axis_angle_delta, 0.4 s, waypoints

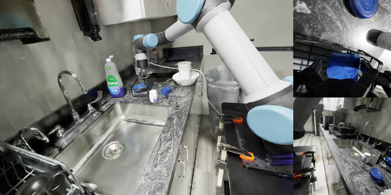R 661 -298 217, -6 23 -97, -43 87 23, 78. Camera 284 524 574, 37 -81 -46, -93 -35 -15

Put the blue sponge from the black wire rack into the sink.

position: -0.1 0.0 -0.4; rotation: -0.01 -0.01 -1.00 0.5; gripper: 3.8
